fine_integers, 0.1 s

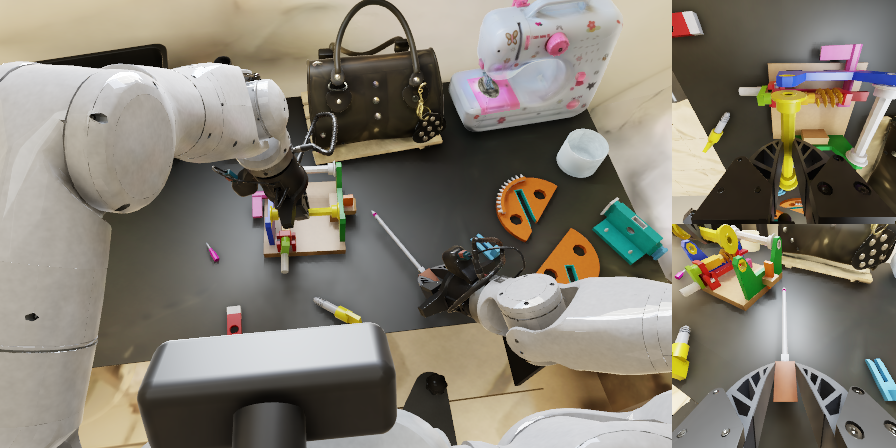R 360 -220 42, 61 35 -71, 50 -87 0, 24. L 472 -9 107, 0 -26 -97, 100 -1 0, 14. Camera 0 -27 856, 51 -4 -86, -7 -100 0
35981,-22026,4245,-26472,-7083,-10885,2386,47184,-861,10721,20950,20697,-2784,1363

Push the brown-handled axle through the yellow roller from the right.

36000,-22031,4258,-26468,-7099,-10866,0,47143,-694,10096,20952,20717,-2776,0
